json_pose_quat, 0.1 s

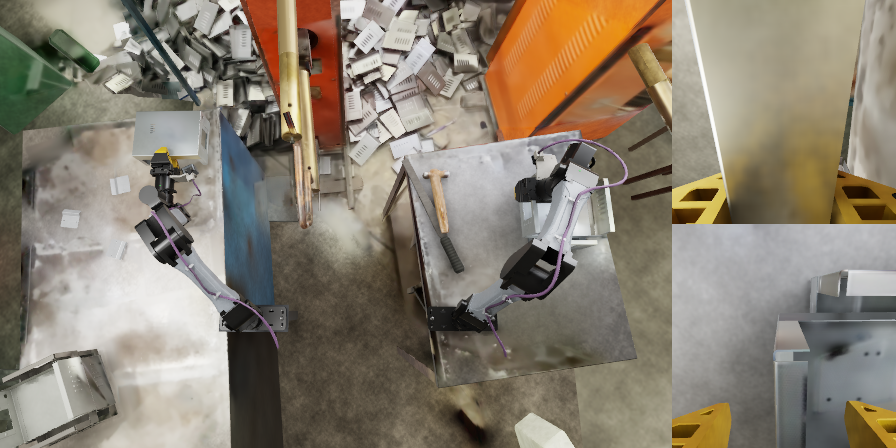R 346 -499 121, 16 0 -99, 0 -100 0, 56. L 519 601 49, 100 0 2, 2 2 -100, 34. Camera 23 -6 1257, 21 5 -98, 0 -100 -5
{"right": {"position": [0.346, -0.499, 0.121], "rotation": [0.000, 0.997, 0.000, 0.079], "gripper": 0.056}, "left": {"position": [0.519, 0.601, 0.049], "rotation": [0.510, -0.488, 0.500, -0.501], "gripper": 0.034}}

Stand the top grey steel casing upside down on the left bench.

{"right": {"position": [0.348, -0.498, 0.107], "rotation": [0.004, 0.997, 0.000, 0.081]}, "left": {"position": [0.520, 0.603, 0.031], "rotation": [0.509, -0.498, 0.496, -0.496], "gripper": 0.000}}
